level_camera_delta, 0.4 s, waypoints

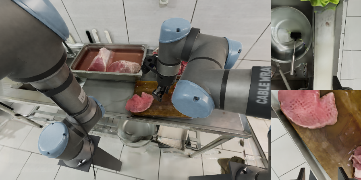R 78 483 311, -2 100 -1, 66 2 75, 52. L -628 413 474, -12 99 1, -16 0 -99, 32. Camera 919, -8 81 59, 100 10 0

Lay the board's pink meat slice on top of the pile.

R627577591497500536501 L500500500500500500501
